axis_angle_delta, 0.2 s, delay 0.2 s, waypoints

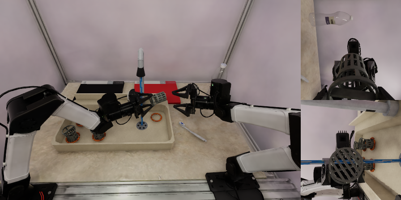R 282 -195 207, 39 90 -18, 4 -21 -98, 85. L 295 -82 195, 31 -94 12, -4 11 99, 58. Camera -199 -35 638, 75 -7 -66, -7 -100 2

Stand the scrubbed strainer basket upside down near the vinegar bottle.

right position: 0.7 0.2 0.9; rotation: 0.79 -0.24 -0.56 2.8; gripper: 8.6
left position: 0.3 0.5 1.0; rotation: -0.88 -0.48 -0.04 2.7; gripper: 1.7
